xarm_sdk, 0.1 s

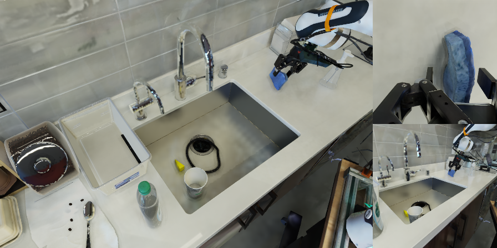R 480 -469 216, 26 17 -95, 75 58 31, 62. Camera 412 491 931, 32 -54 -78, -86 -51 0
arm.set_servo_cartesian([479.6, -468.8, 216.5, 161.8, 1.3, 127.1])
arm.set_gripper_position(595)

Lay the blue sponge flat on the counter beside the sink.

arm.set_servo_cartesian([486.6, -470.7, 209.6, 161.7, 1.3, 128.4])
arm.set_gripper_position(592)
